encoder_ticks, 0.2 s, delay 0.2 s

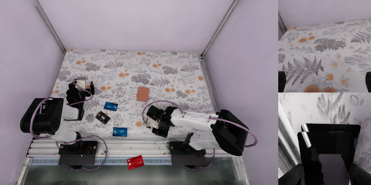R joints 56 78 34 -47 0 -20, 102 -162 18, -1 -3 -100, 96 -27 -1, 53. L joints 1 91 13 65 -3 7, 371 320 114, 97 8 -22, 5 -99 -13, 93. Camera -110 4 850, 49 -4 -87, 0 -100 4
2682,2939,2432,1509,2053,1824,53,2055,3084,2198,2790,2010,2131,93

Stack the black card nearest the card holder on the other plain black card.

2682,2944,2431,1526,2051,1836,49,2055,3084,2198,2790,2010,2131,93
